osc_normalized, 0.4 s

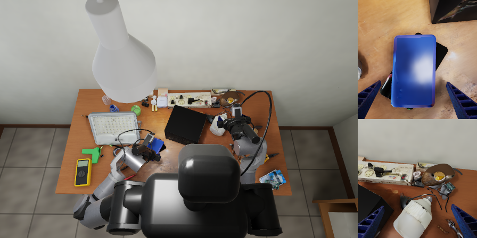R 443 -220 235, 82 13 -56, 16 -99 1, 103. L 295 212 54, 42 -20 -88, -44 -90 0, 103. Camera -13 49 1233, 40 0 -92, 1 -100 0

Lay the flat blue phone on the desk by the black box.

[0.000, 0.000, 0.000, 0.000, 0.000, 0.000, -1.00, 0.031, -0.004, -0.056, 0.044, 0.104, -0.018, -1.00]
